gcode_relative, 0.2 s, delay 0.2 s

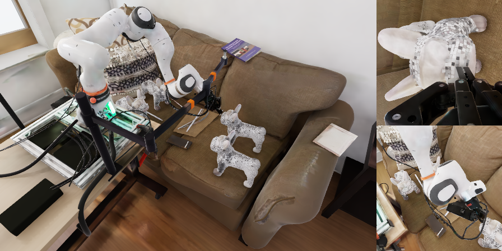R 443 -499 215, 8 -71 -70, -14 69 -71, 5. Camera -531 -898 1138, 59 38 -71, 55 -84 0

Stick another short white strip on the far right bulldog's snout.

G91 G1 X-0.4 Y0.1 Z-0.1 A0.0 B0.0 C0.0 S0.5
